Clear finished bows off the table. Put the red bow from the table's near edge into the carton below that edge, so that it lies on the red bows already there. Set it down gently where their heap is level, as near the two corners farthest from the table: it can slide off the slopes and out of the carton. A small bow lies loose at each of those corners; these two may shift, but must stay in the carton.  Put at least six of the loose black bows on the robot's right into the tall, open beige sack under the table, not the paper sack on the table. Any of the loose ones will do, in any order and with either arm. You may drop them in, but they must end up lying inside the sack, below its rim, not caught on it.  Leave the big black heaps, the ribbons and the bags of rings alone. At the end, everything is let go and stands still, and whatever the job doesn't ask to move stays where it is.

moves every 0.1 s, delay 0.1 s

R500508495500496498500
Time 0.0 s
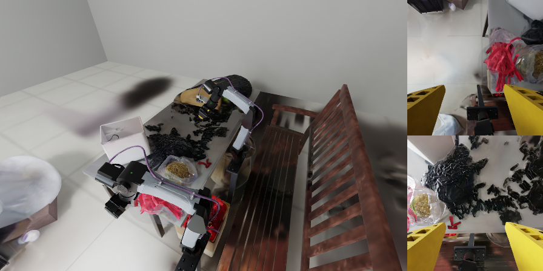C540 R504665501458588523545499589093 L426666341461590520547501588093

R501516491501491497500
R502531481502483493500
R502537473504475493500
R503544466506468492492
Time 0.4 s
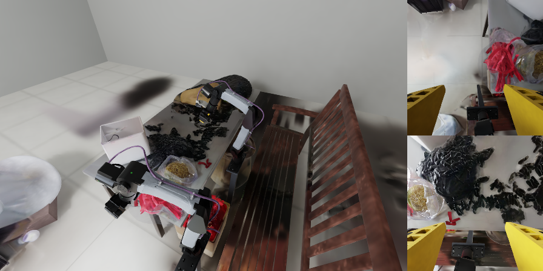C540 R505676496464592515533498594093 L426666341461590520547501588093

R503548465507463492492
R501553464507461491491
R500554465507460491495
R500555466507459491494
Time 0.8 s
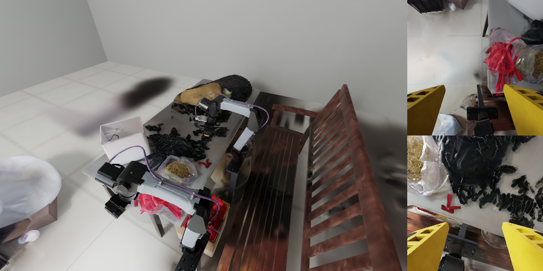C540 R508696482474597503494495600081 L426666341461590520547501588093

R500555467507459492500
R500553469506461492494
R499551470506462492500
R498543475505468493500
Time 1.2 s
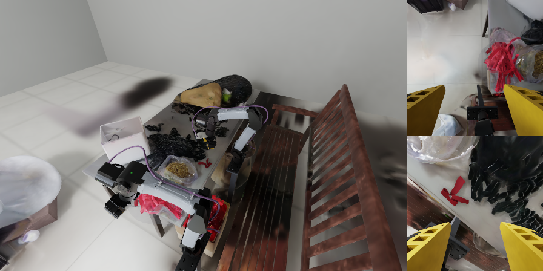C540 R510714470487599498454496588074 L426666341461590520547501588093

R498536478504472493500
R499531476504476494500
R501532471503476493500
R503527473502480494500
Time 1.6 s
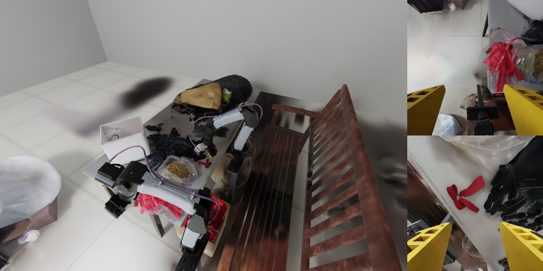C540 R509726461495600498430497571074 L426666341461590520547501588093

R503521479502485494500
R502510490502492497500
R503505496501495498500
R504503501
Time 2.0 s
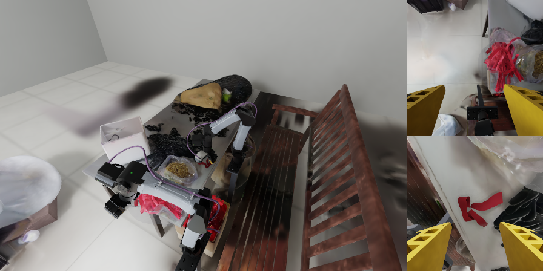C540 R509731456497600499422499562074 L426666341461590520547501588093

R506502501501498498500
R506502501501499497500
R507502501501499497500
R506502500501499497500
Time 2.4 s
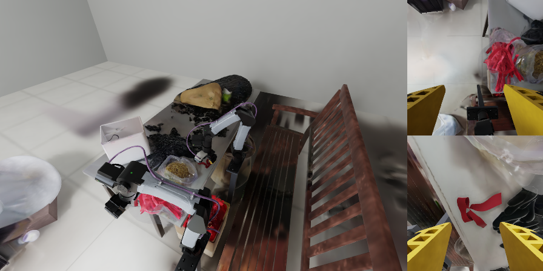C540 R509731456497600499421498562074 L426666341461590520547501588093

R506502500500499497500
R506501500
R505501500
R505500500
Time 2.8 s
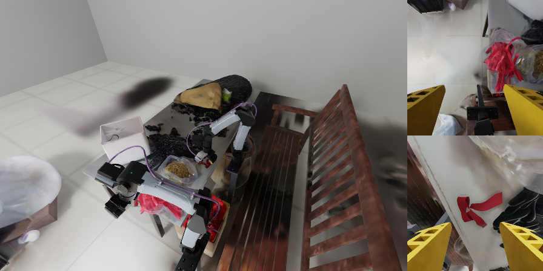C540 R509731456498600500421498561074 L426666341461590520547501588093

R504500500
R504500500
R503500500
hold
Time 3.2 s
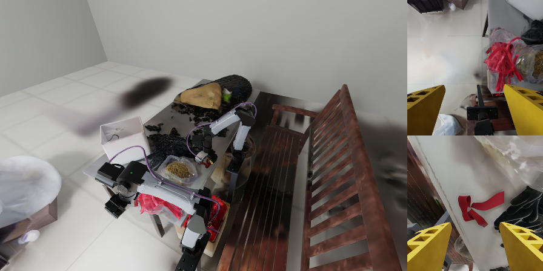C540 R510731456499600500420500561074 L426666341461590520547501588093

hold
hold
hold
hold
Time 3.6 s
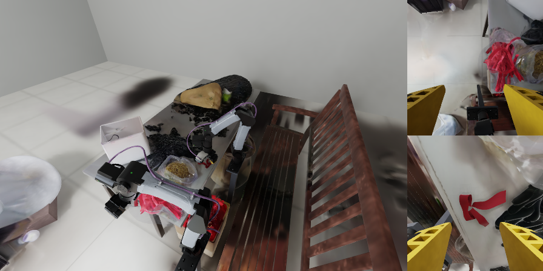C540 R510731456500600500420500561074 L426666341461590520547501588093

R501505500500502500500
R502511499500504500500
R501517499500504501500
R496520499500504502500
R490517499500503505500
R486515499500503506500
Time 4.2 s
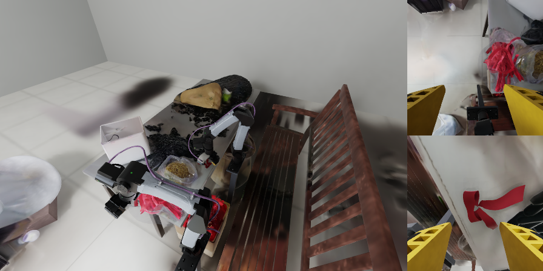C540 R515737456506600500422505562074 L426666341461590520547501588093

R486509499500502507495
R486505499500502507495
R487502499500502507491
R488501499500502506491
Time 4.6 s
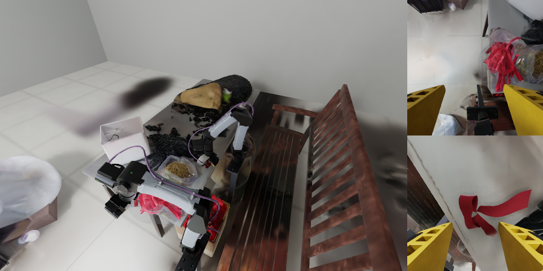C540 R514739456504600500422503562067 L426666341461590520547501588093

R489501498500502505491
R490500498500502505491
R491500499500502504491
R494500499500501503491
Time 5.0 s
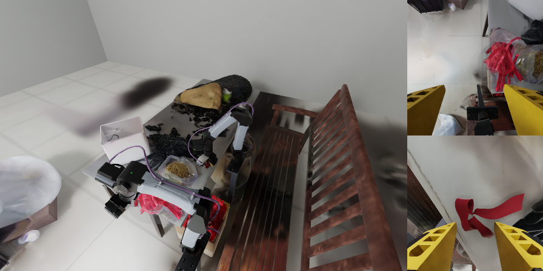C540 R512739456501600500422501563053 L426666341461590520547501588093

R496500500500501502491
R499500500500500501491
R500500500500500500491
R501500500500500500491
